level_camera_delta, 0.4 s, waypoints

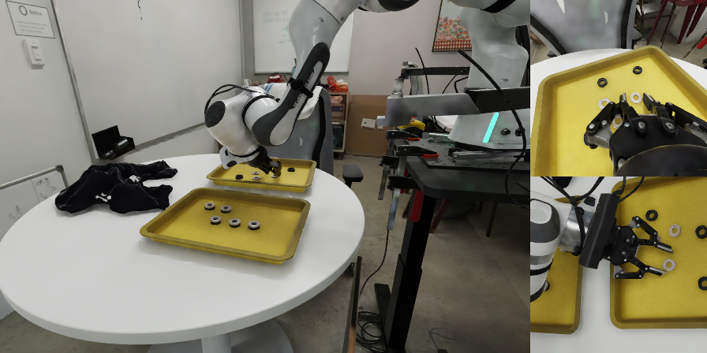R 22 322 883, 43 67 61, 80 3 -60, 39. Camera 342, 0 36 93, 100 1 0

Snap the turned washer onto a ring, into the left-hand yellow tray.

R510483503480529530499
